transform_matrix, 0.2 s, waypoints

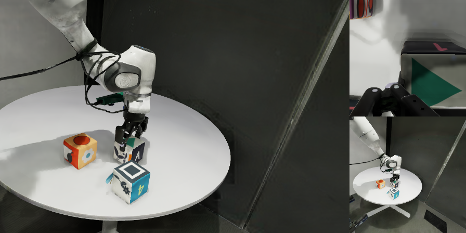R 672 -38 57, 0 0 -100, 100 1 0, 69. Camera 97 -468 534, 82 40 -42, 51 -83 20
matrix: -0.009 1.000 0.000 0.672 1.000 0.009 0.002 -0.038 0.002 0.000 -1.000 0.057; gripper: 0.069

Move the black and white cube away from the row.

matrix: -0.012 1.000 0.001 0.671 1.000 0.012 0.003 -0.038 0.003 0.001 -1.000 0.059; gripper: 0.029
